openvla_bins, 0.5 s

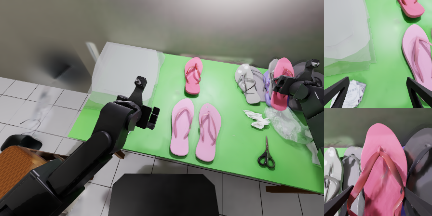R 529 -112 626, 16 -42 89, 98 20 -8, 73. L -67 6 500, 21 -9 97, 93 32 -17, 90. Base. Camera 569, 2 -49 -87

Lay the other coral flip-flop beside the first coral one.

62 102 122 101 123 125 82 128 128 128 128 128 128 229 128 128 128
